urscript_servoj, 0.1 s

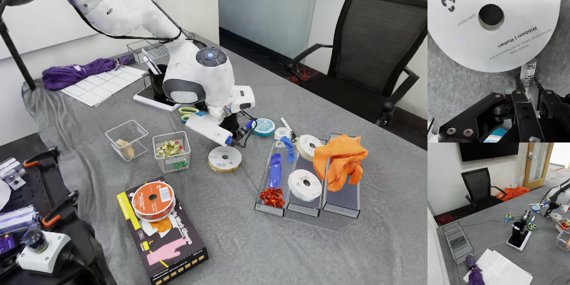R joints -9 47 -6 -101 37 158 -61, 673 -173 15, 26 10 -96, -24 97 4, 14. Camera 234 -709 631, 42 61 -67, 80 -60 -4
servoj([-0.1558, 0.8233, -0.1068, -1.7643, 0.6413, 2.7551, -1.0567])
rq_move(215)

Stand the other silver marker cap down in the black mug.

servoj([-0.1130, 0.7382, -0.1510, -1.8060, 0.6093, 2.6899, -0.9818])
rq_move(255)
